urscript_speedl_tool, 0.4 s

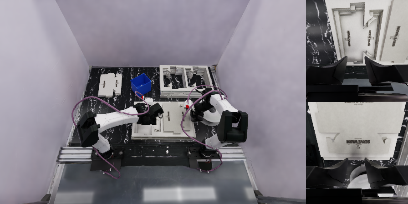R 282 878 424, -56 82 -3, -2 3 100, 60. L -28 837 369, -1 87 49, 100 2 0, 62. Camera 956, 1 85 52, 100 -2 0

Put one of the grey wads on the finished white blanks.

speedl(in_tool([0.026, 0.000, 0.021, -0.01, 0.00, 0.00]), a=5) # right
rq_move(80) # right
speedl(in_tool([0.000, 0.000, 0.000, 0.00, 0.00, 0.00]), a=5) # left
rq_move(75) # left
